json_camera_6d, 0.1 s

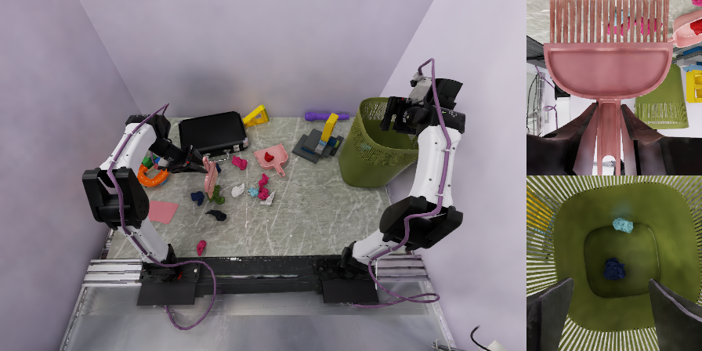R 435 -168 749, 10 -34 94, 99 13 -6, 73. L -209 -25 790, 56 47 68, 13 -86 49, 22. Camera 858, 2 -52 -86
{"right": {"position": [0.435, -0.168, 0.749], "rotation": [0.103, -0.932, -0.348, 0.990, 0.130, -0.057], "gripper": 0.073}, "left": {"position": [-0.209, -0.025, 0.790], "rotation": [-0.816, 0.184, 0.548, 0.135, -0.861, 0.490], "gripper": 0.022}}

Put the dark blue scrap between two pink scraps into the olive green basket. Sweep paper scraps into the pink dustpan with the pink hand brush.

{"right": {"position": [0.435, -0.168, 0.749], "rotation": [0.103, -0.932, -0.348, 0.990, 0.132, -0.059], "gripper": 0.073}, "left": {"position": [-0.208, -0.022, 0.790], "rotation": [-0.813, 0.194, 0.550, 0.134, -0.855, 0.500], "gripper": 0.000}}
